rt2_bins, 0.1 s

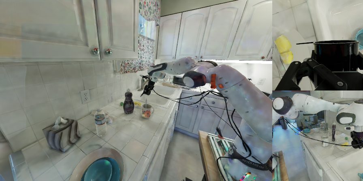R 690 -426 105, 35 10 -93, -32 -92 -22, 73. Camera 368 539 489, 41 -85 -33, -90 -44 2

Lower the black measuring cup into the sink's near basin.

0 114 115 120 124 134 122 159
